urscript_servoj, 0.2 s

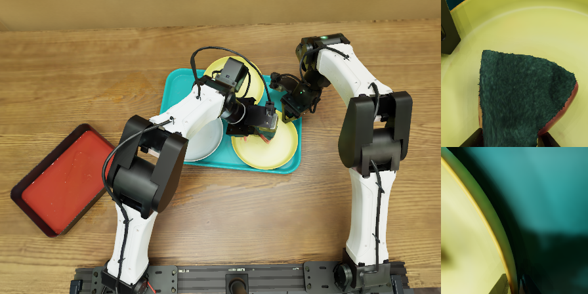R joints 6 142 117 -80 -18 -34, 413 -151 20, -26 28 -93, 59 -72 -38, 4. L joints -28 130 94 -39 34 73, 379 -63 40, -8 -60 -79, -96 27 -10, 31. Camera 66 35 788, 33 1 -94, -2 -100 -1
servoj([0.1108, 2.4749, 2.0359, -1.3883, -0.3209, -0.6018]) # right
rq_move(245) # right
servoj([-0.4902, 2.2776, 1.6459, -0.6798, 0.5969, 1.2793]) # left
rq_move(170) # left

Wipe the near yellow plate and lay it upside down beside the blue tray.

servoj([0.1106, 2.4748, 2.0356, -1.3883, -0.3210, -0.6006]) # right
rq_move(255) # right
servoj([-0.4884, 2.4438, 1.8909, -0.9050, 0.6133, 1.4456]) # left
rq_move(255) # left
